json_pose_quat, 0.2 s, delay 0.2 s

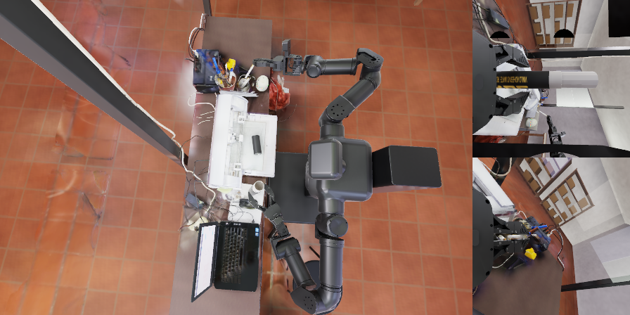R 349 -638 233, 89 -27 -38, -43 -79 -44, 11. L 310 90 232, 65 -76 0, -76 -65 0, 71. Camera 399 186 1367, 2 -21 -98, -100 -8 0
{"right": {"position": [0.349, -0.638, 0.233], "rotation": [0.058, -0.767, 0.321, -0.553], "gripper": 0.011}, "left": {"position": [0.310, 0.090, 0.232], "rotation": [0.296, 0.642, -0.298, 0.641], "gripper": 0.071}}

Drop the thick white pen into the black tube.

{"right": {"position": [0.352, -0.559, 0.300], "rotation": [0.090, -0.807, 0.207, -0.546], "gripper": 0.000}, "left": {"rotation": [0.296, 0.642, -0.298, 0.642], "gripper": 0.072}}
